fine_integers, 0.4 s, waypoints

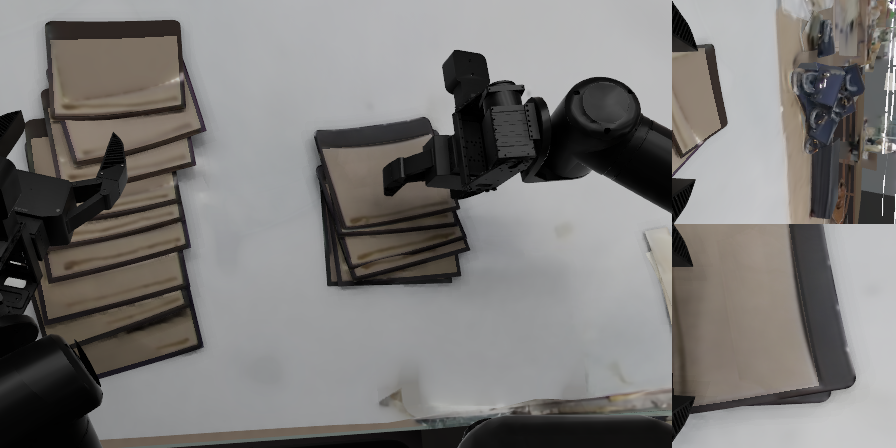R 445 -97 42, 1 14 -99, 0 -99 -14, 94. L 472 338 196, 93 -24 -29, -24 -97 3, 94. Camera 151 198 863, 28 -20 -94, -6 -98 19
44479,-9689,4188,-30043,27,-159,9408,47151,33827,19645,23815,-2698,17637,9440

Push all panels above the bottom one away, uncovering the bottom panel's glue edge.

33756,-7650,3368,-31322,-52,1101,9440,47151,33827,19645,23815,-2698,17637,9440
